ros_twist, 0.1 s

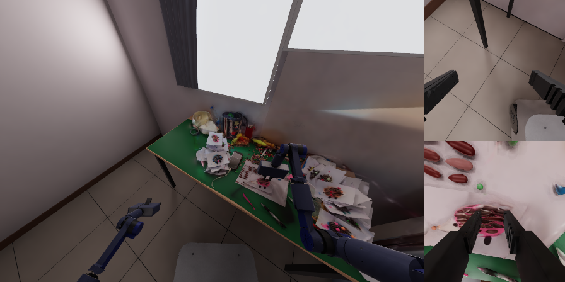R 572 -333 31, -1 0 -100, -22 -98 1, 25. L 463 436 -138, 56 0 -83, 1 -100 0, 82. Base. Camera 176 -1 746, 72 3 -69, 2 -100 -2

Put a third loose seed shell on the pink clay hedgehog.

right_twist: {linear: {x: 0.005, y: 0.002, z: -0.003}, angular: {x: 0.00, y: 0.00, z: 0.00}}
right_gripper: {position: 0.023}
left_twist: {linear: {x: 0.000, y: 0.000, z: 0.000}, angular: {x: 0.00, y: 0.00, z: 0.00}}
left_gripper: {position: 0.082}
cmd_vel: {linear: {x: 0.000, y: 0.000}, angular: {z: 0.00}}
